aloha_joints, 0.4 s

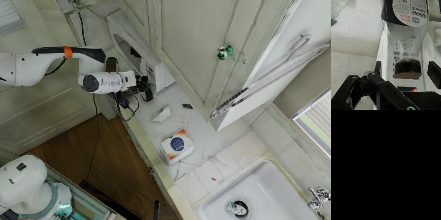R joints 70 66 -65 -119 132 157 -73, 663 -31 179, 69 -19 -70, 23 97 -3, 67. Camera 182 -440 1084, 39 23 -89, 50 -87 0
[1.221, 1.146, -1.136, -2.084, 2.306, 2.743, -1.268, 0.80]

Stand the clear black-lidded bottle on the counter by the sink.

[1.205, 1.162, -1.130, -2.061, 2.336, 2.733, -1.263, 0.27]
